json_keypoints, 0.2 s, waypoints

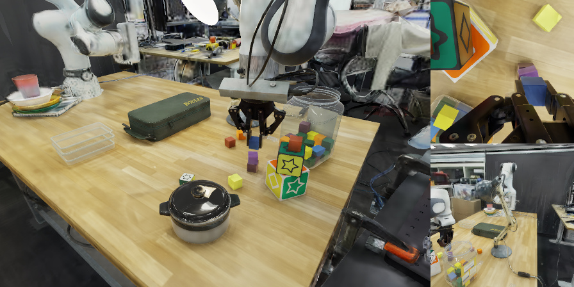R 477 78 93, 0 -1 -100, 89 46 0, 25. Camera 116 518 405, 66 -56 -49, -66 -75 -3
{"arm": {"points": [477.0, 79.0, 212.6, 456.6, 67.8, 92.7, 496.9, 88.7, 92.5]}}

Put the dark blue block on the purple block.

{"arm": {"points": [482.5, 75.4, 201.6, 473.2, 70.5, 81.7, 490.9, 79.9, 81.6]}}
